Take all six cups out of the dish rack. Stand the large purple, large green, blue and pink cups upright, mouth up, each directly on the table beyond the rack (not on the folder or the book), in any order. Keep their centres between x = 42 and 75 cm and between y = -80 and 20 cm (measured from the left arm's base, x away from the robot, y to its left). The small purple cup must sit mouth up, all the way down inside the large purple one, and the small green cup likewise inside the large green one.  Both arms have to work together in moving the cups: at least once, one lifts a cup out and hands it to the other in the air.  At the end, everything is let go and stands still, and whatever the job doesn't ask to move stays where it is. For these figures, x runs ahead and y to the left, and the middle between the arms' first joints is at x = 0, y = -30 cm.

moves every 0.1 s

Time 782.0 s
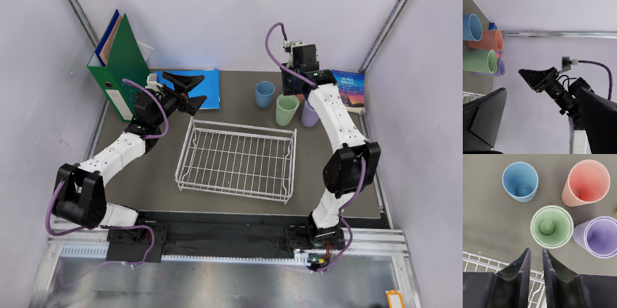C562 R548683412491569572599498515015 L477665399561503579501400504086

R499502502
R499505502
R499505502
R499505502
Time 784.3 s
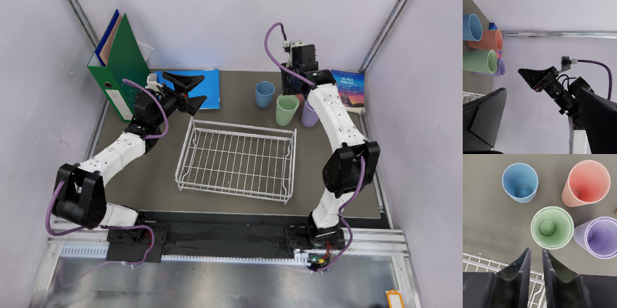C562 R548684412491568572599498514015 L477665399561503579501400504086

done
